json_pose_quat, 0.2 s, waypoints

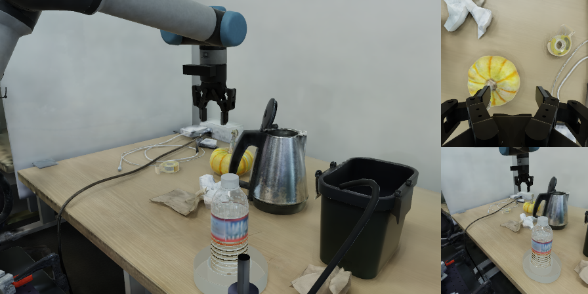R 697 129 162, 0 0 -100, -17 98 0, 62. Camera -51 -628 416, 68 67 -30, 70 -72 0
{"arm": {"position": [0.697, 0.129, 0.162], "rotation": [0.000, 0.087, -0.996, 0.001], "gripper": 0.062}}

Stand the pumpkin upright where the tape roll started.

{"arm": {"position": [0.731, 0.091, 0.161], "rotation": [0.001, 0.087, -0.996, 0.000]}}
